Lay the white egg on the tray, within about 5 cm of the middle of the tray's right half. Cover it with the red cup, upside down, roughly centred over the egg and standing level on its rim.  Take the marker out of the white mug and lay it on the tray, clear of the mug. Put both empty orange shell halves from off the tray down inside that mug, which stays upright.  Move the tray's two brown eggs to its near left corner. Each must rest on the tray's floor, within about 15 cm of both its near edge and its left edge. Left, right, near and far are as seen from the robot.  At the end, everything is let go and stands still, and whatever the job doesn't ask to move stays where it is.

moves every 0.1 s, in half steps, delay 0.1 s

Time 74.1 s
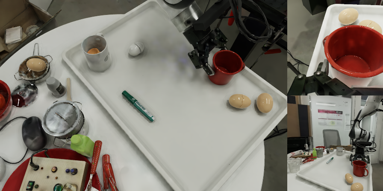C562 R564636341561553441430501429087e559490405

R509504496
R506504499
R503502501
hold
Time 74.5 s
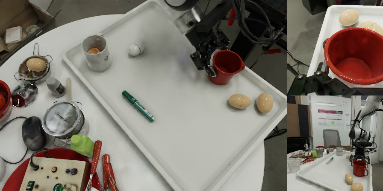C562 R565636341561553441430501429087e559490404

hold
R503502501500500500460
R503502501500500500460
R501502502500500500460
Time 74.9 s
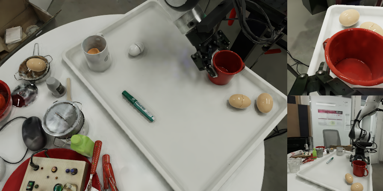C562 R565636340561553441430500428083e559490404

R502502504500500500460
R500502504500500500460
R500502504
R500502504
R500502504
R500502504
R500502504
R500502504
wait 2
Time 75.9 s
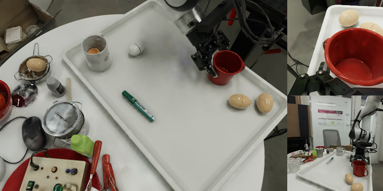C562 R565636340561553441430500428083e560488403

R500502504
hold
R500488504
R500474504503498501490
R489456509512490517490
R477440512518484532490
R465442515528474551490
R462448518536466563490
R462458523541460570490
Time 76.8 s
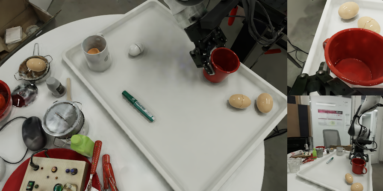C562 R559634342553570451437494423083e566480398

R464466527543460571490
R462472529544462568490
R458476529543464569490
R455478528541464570490
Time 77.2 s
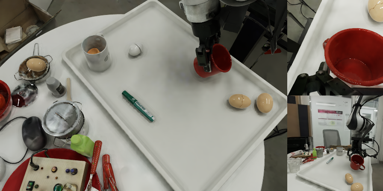C562 R552632345529593479458492410083e579470386

R454478524541464570490
R455480522539464570490
R459482516535468567490
R474486505525476548490
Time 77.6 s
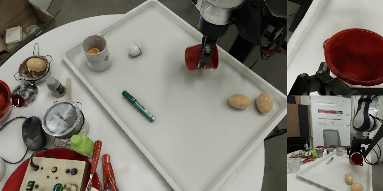C562 R544630350495600502477501403083e594468370

R470494506526476550490
R459502511530472555490
R454518515529474553490
R463536509527476547490
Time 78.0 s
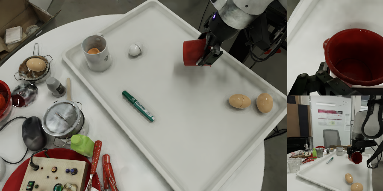C562 R540627351469594512489509401083e611474355

R475552507518484532490
R478558509511492519490
R481554506504498509490
R483548501
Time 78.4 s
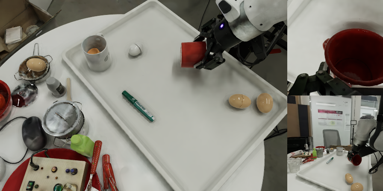C562 R538632353455588517495517402083e622485344

R493538494
R501530491497504497490
R507526491496504495490
R509524492496504495490
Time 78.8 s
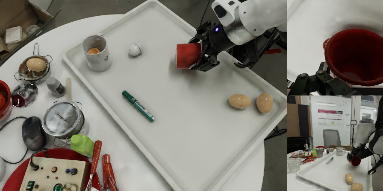C562 R535634353453587518495518402083e622489342

R510524493496504495490
R511524495496504495490
R509520496496504495514
R504514498
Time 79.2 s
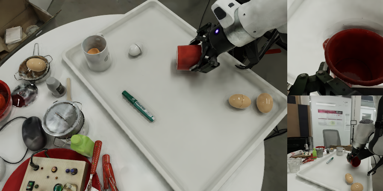C562 R537636352455588517494516402083e621490342

R501508497
hold
hold
hold
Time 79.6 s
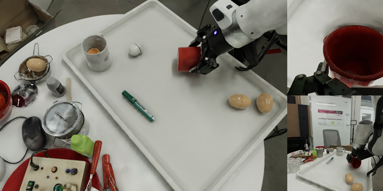C562 R536637352456588517493515401087e619490342

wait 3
R503490501
R503480501
R504464498
R506448498
R509432496
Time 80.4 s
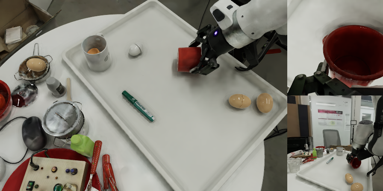C562 R536636351454588516494515401087e620489342

R516424497
R518432501500504480500
R518442506498504464500
R508462509493506438500
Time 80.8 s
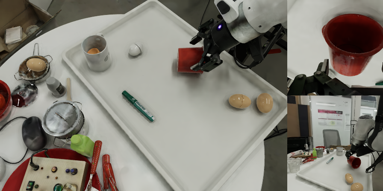C562 R536629349456589516494515401087e619482347

R495474513487506419500
R482482508481506406500
R470478500477506401500
R467478494475504402500
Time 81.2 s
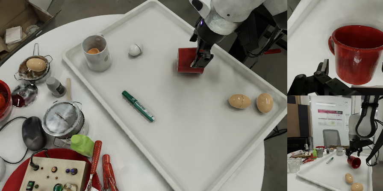C562 R536630353496599514493514401087e599473362

R472486490476502404500
R482500484479502405500
R488518477479502405500
R486532473480502408500
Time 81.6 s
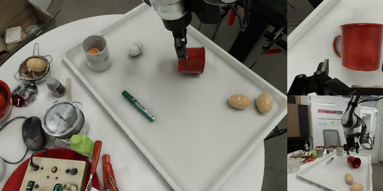C562 R532625356543590504494507400087e578477377

R483538475481502410500
R483536475484502426500
R481530476484502444500
R485518474488500466500
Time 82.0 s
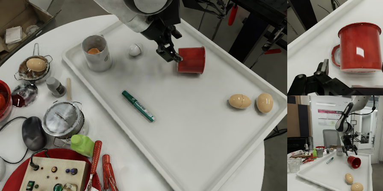C562 R530630356573568497493503400087e563496381

R491502473491498480500
R496490476493498488500
R499480478494498492500
R501478482495498493500
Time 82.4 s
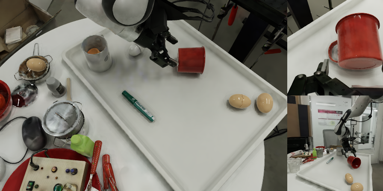C562 R528633354577564496493502400087e559506383

R503480488497500493500
R504486489498500494500
R504494494
hold
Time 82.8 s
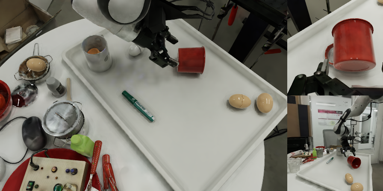C562 R529630352579562495493500400087e559507383

R503504501
R502504504
hold
hold
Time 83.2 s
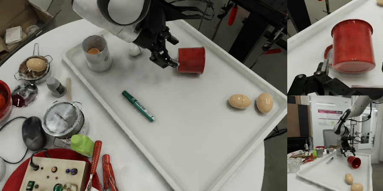C562 R529631352579561495493500400087e559507383

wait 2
R511506500500502500500
R524514496500508500500
R535524496500508500500
R541532500
R541534500
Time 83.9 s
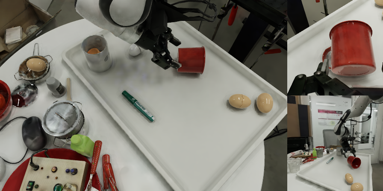C562 R532633352580560492491500400087e559507382

R542534497
R536528498
R532522497
R521514498
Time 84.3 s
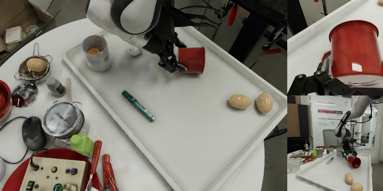C562 R537637352580560493490501400087e560507381

R514508498
R508504499
R506502498
R506500498
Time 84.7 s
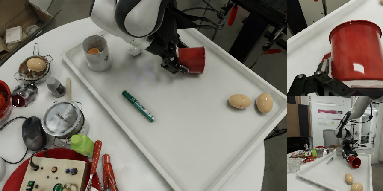C562 R538638352580560493490501400087e560507380

R506500498
R507498497500500504460
R507494497499500503460
R506492498498500501460
